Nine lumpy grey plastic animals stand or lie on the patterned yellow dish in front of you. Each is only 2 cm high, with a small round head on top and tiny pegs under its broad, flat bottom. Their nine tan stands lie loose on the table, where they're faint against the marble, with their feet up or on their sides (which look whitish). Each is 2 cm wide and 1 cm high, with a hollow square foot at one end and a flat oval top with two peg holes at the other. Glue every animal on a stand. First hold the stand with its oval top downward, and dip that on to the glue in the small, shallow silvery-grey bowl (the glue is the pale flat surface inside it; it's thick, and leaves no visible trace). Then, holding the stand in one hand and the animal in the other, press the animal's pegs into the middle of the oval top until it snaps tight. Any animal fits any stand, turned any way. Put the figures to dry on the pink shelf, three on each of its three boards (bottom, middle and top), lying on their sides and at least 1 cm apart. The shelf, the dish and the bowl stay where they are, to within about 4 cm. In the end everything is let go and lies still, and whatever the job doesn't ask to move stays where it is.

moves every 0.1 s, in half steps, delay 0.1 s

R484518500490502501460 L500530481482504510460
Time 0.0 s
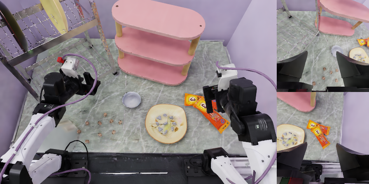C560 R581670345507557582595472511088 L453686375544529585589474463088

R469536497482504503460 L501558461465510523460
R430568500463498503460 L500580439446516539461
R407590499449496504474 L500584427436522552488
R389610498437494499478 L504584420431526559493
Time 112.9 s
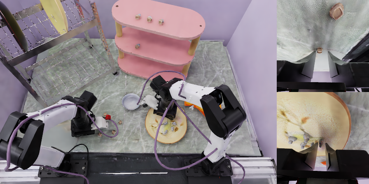C560 R544734352500600500523500597023 L435736333498600498513498401038

L507502511
L507500511
L506500509
L505500508
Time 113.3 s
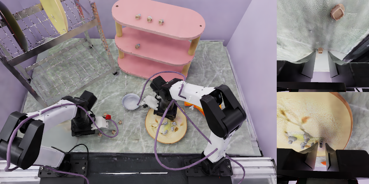C560 R545735352500600499522501598023 L436736334499600499512499401038

L504500505
L503500502
hold
hold
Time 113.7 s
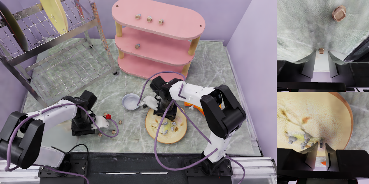C560 R544735352500600499521501598023 L436736334499600500512500401038

R500500500501500498483 L502500501500500500471
R500500500501500498483 L502500501500500500471
R502500501501500498488 L502500501500500500479
hold
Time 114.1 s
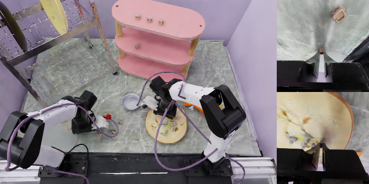C560 R544735352500600499521501598009 L436736334499600500512500401012

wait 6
R506476494497500498500 L500478496497500501500
R508454486493500496500 L497456489496498502500
R509432485486504508500 L523442509499494502500
R506412487481508519500 L545436523500492500500
R511408493473518537500 L584448546500490500500
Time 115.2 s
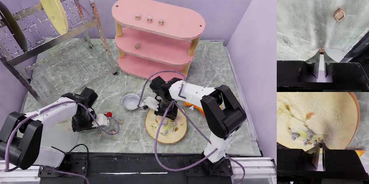C560 R545732350502600495521504598009 L438731337500600501511501401013

R521416492463526550500 L609468559497486501500
R533430485451532557500 L626484563492486505500
R536436480446534561500 L629488565492484505500
R535438481447534564500 L627484565492484505500
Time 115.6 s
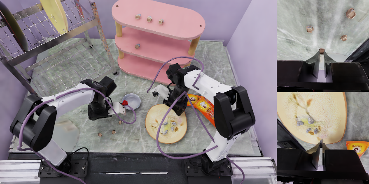C560 R552722351481597483534522591009 L457726348500600501511501401013

R534444483447534564500 L623482563494484506500
R530452485451532557500 L620482561493486508500
R525456490457530551500 L618482560490488508500
R513460494468522541500 L610488558493490508500
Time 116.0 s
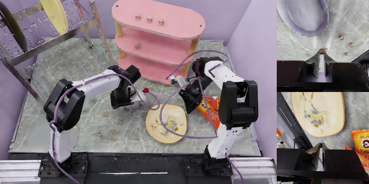C560 R562718352454584470543550575009 L481725363501600501513501401013

R508462498476518535500 L599494556495490504500
R498466499482514529500 L562512533495490504500
R496468500487512525500 L536524515494492506500
R491472499490508520500 L505536496494492506500
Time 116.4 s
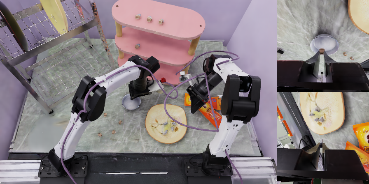C560 R565716352443575466543562566009 L499726375503600503515502401013

R488474500492506516500 L495538492496494507500
R487476502494504513500 L494534491498494503500
R487478502494506513500 L494534491
R487478502495506511500 L494534494
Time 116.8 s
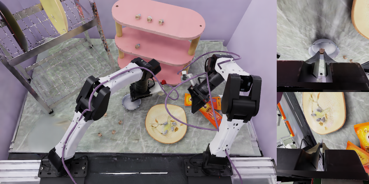C560 R565715351440572466541564564009 L499731374500600500517500401013

R488478500494506510500 L496528495
R490482501495504509500 L498518499
R494486499496504507500 L498516499501496503505
R497494498 L498516499
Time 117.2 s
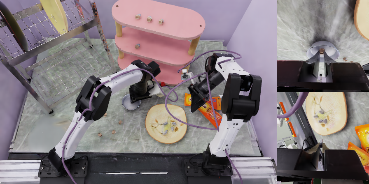C560 R564713352437570466540567563009 L498733373500600499517499401013

L498514499
L498514499
L498514499
L498514499
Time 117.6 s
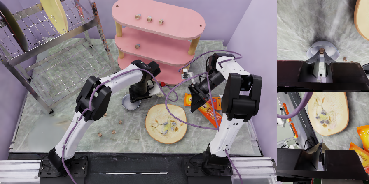C560 R564712351435568466539568561009 L498733373500600499518500402013

L498514499
L498514499
L498514499
L498514499
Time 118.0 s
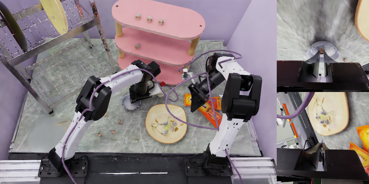C560 R564712351435568466539568561009 L498733373499600500519500402013

L498512499
L498512499
L498512499
L498512499
R480506521509524508500 L501486498
R459512541519548519500 L499462497498502499500
R435510549515574533500 L514438497501502479500
R422498555512590542500 L526414495504504458500
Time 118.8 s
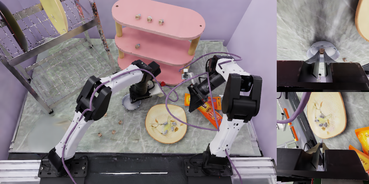C560 R561715352430566473543569558009 L499733373499600500519500402013

R409482562501592552500 L536390494507502427500
R402474562491588560500 L545366495510498399500
R397464557482568568500 L541348506521496381500
R395454549474550573500 L535344519529492375500
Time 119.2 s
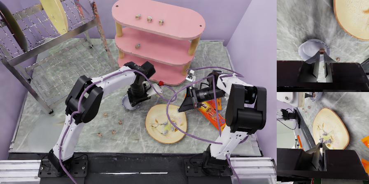C560 R550717354415552505550579535009 L500729367522598497520493402013

R390438534472524572500 L526354511534492375500
R390428522470506568500 L524364498535494376500
R391416511473490561500 L518366483537500377500
R391410499471478555500 L512358477542506378500
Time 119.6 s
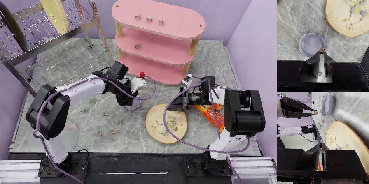C560 R536715357405529514531594512009 L497720363565575508525489404013

R390412485475470548500 L506346471550514383500
R393416472480462541500 L500338465557522387500
R395420464490462536500 L499342464562524402500
R398424459502460532500 L494352464563524416500
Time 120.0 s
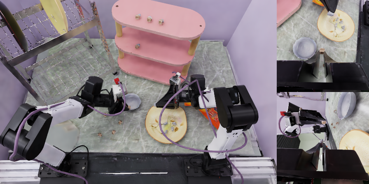C560 R523708357401512503512599501009 L493712354592536516521488403013

R404442462503470525500 L508380472549518434500
R410460467502482520500 L518406478536512449500
R431468479506492513500 L526436492522508467500
R454468498510502511500 L526462499510504483500
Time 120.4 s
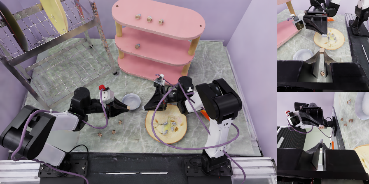C560 R510706350401503486504600495009 L494704349599507514514495401013

R474468512514506508500 L520464503512504488500
R482474515512506507500 L512462507512500491500
R486478512512506507500 L505466515513498494500
R487480511513506506500 L502468515512496496500
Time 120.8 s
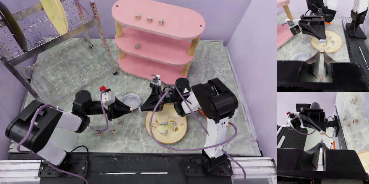C560 R507704350401502486503600494009 L496704348599503511511494401013

R487482511513504506500 L502468515512496496500
R488484509511504505500 L502468515512496496500
R490484508511504505500 L502468513512498496500
R494486506509504505500 L502470513512498496500
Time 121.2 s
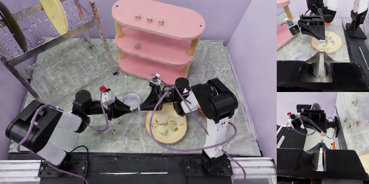C560 R506703350401501487502600496009 L496703348599503511511495401013

R497490505505502503500 L501478510509498496500
R499492502 L499492506
hold
hold
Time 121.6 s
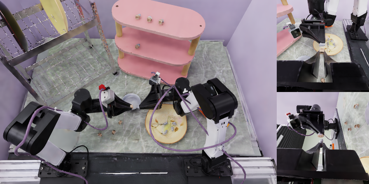C560 R505702351401500488500600500008 L497699349599500511511499401013

hold
R496498500
R488498500
R484498500
R481498500
R481502500
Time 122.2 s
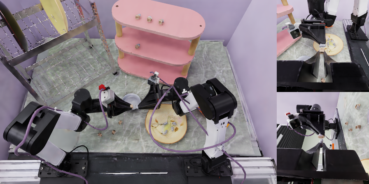C560 R504701351401500487499600501008 L497699349599500511511499401013

R483504501
R481506500
R479506499 L501504498
R480508497 L501504498
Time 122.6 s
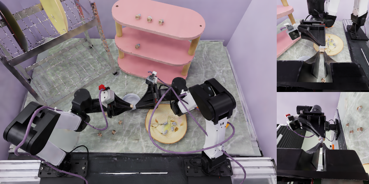C560 R501700351401499488499600501008 L497699349599500511511500401013

R482508496 L501506498
R483508494 L500504500
R484508495 L500504500
R484508495
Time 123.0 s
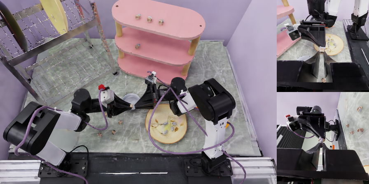C560 R500700351401499489499600501008 L497699349599500512512500401013

R485508493
R485508493
R485508493
R487506494
R487506494
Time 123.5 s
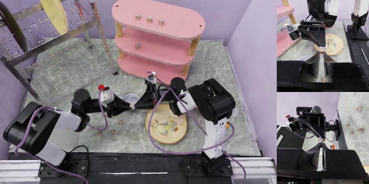C560 R500701351401500488500600500008 L496699349599500512512500401013

R487506494
R487506494
R487506494
R487506494
R487506494
R487506494
R487506494
R487506494
R487506494498498499524
R487506494498498499524
R489506495498498499520
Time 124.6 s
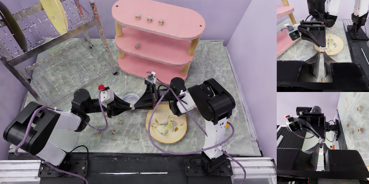C560 R499700350401499488499600500021 L496699350599500512512500401013

R501508505
R511510513
R510506511
R508502507
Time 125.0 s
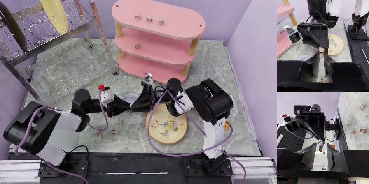C560 R497701349401500486500600499032 L497700350599500513513500401013

R533508504499500497500 L484502507496494502500
R556516501498496496500 L467504515492488505500
R576526495503492490500 L466492552489462507500
R585534484507488485500 L467478585489438510500
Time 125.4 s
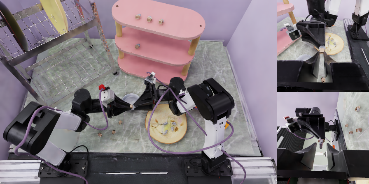C560 R501702352401501489501600498032 L496700350599502514514498401013

R570548477528496473500 L482458611489422510500
R555554475550504465500 L491446630492414509500
R544568466563498450500 L502440632490410508500
R543586463570494435500 L500442631488408509500
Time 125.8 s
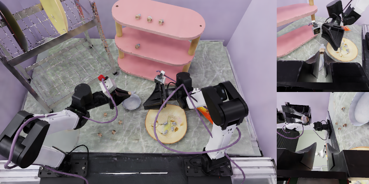C560 R511707354401513494513599510032 L495693364590505544544498410013

R555586452561476423500 L499440628489406507500
R569578441555462414500 L499436628489406507500
R581556437546444413490 L506446625490410505500
R590540429537434412490 L507458619489414507500
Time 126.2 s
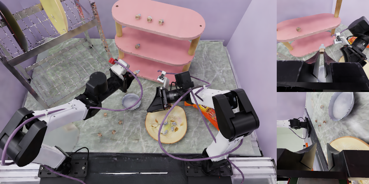C560 R517717353412547499543582539031 L501680381567507574574500433013

R602522436529430414492 L515468614492428505500
R611510441523432416500 L523470612496440502500
R610498454523434416500 L525484616497458501500
R608492465522436417500 L528496620497472498500
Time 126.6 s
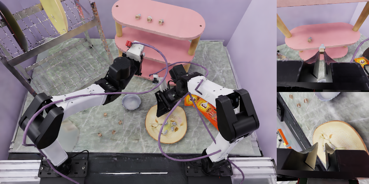C560 R529720349439579489556552565022 L508673399542509590591502458013

R597494472524440419500 L523510605498484496500
R590496480526444420500 L514516593498490496500
R572510481528452431500 L496524568499492495500
R556518485532458444500 L491524549500494493500
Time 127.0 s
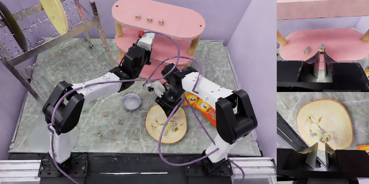C560 R540720348476597489549521585022 L515677413535511593593504464013

R541526483526468462500 L491520527500496493500
R532536478518476474500 L494512517503498490500
R522532483512486484500 L493504515505498489500
R513528487506490490500 L492502514505498489500
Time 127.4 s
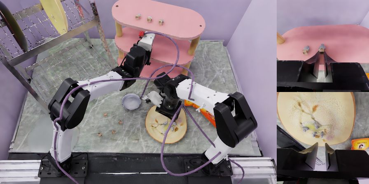C560 R546724346497600497538504592022 L515682416533513593594505466013

R506516490505494496500 L491504511503498490500
R503510488501494498500 L489506510502498492500
R503508483 L489504510502498492500
R504506482498494499500 L489502510502498492500
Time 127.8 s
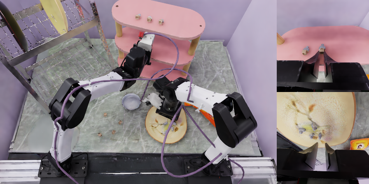C560 R546726346500600500537500593022 L515683416534512593594504466013

R504506482497494498500 L489500510502498492500
R505506480497494498500 L489502510501498494500
R503504483 L489502510500498493500
R502500489 L491500506
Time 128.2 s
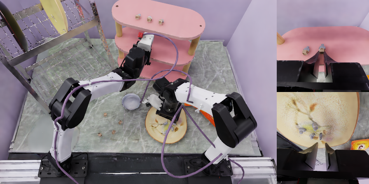C560 R547727345500600499535500594022 L514683417533511594594503466013

R500496496 L496498502
R499496497
L505498499
L504498498
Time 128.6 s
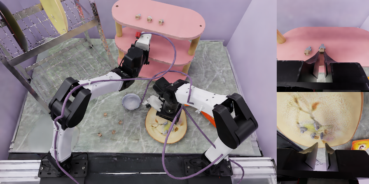C560 R547727344500600500534500594022 L513683418532510594595501467013

L504498498
hold
hold
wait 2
L501498498501500503514
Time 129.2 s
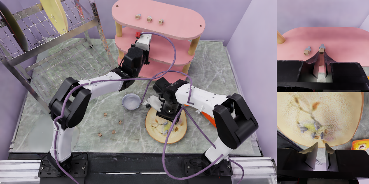C560 R547727344500600500534500594022 L513683418533510594594500467013

L500498500502500501514
L500498500502500501512
hold
hold
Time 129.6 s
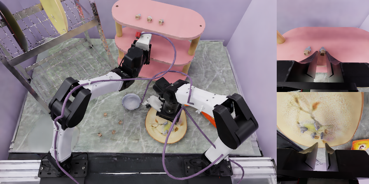C560 R547727344500600500534500594022 L513683418533510594594500467026

hold
hold
L493486481
L487472464
L469476425494500506500
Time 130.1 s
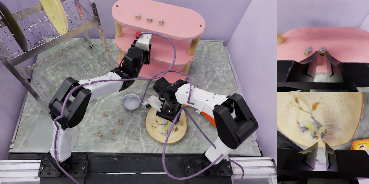C560 R547727344500600500534500594022 L513684418533510594594500467026

L454462390492500509500
L433494352470504522500
L418528335451506531500
L402566335434508539513
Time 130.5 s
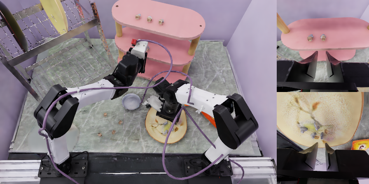C560 R547727344500600500534500594022 L507683402535518592593504464026

L392598336421510545513
L390618335413512547510
L393626330408514547500
L389622329408514547500
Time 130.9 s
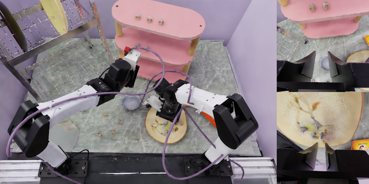C560 R547727344500600500534500594022 L494690382533550580590508457038

L388612326409514545500
L383602331412512545500
L382596332415510544500
L385592339417510543500
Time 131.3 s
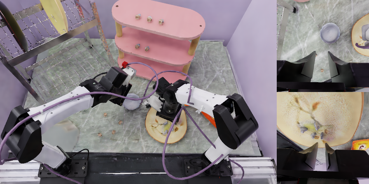C560 R547727344500600500534500594022 L482705362525582552584508447039

L389590344420512543500
L399586361429512539500
L409588377435512538500
L426580399448510532500
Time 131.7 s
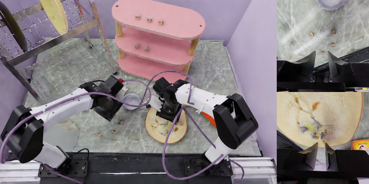C560 R547727344500600500534500594022 L469718344512597522581503441038

L441566420457508525500
L459544445472506516500
L469530462479504511500
L476518474486502508500
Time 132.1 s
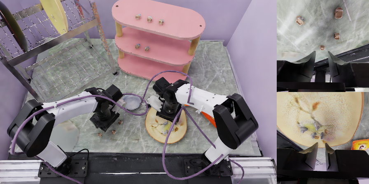C560 R547727344500600500534500594022 L463729334503600505578501438039

L481508481489500507500
L483504482491500506500
L484502481490500508500
L482502480489500507500
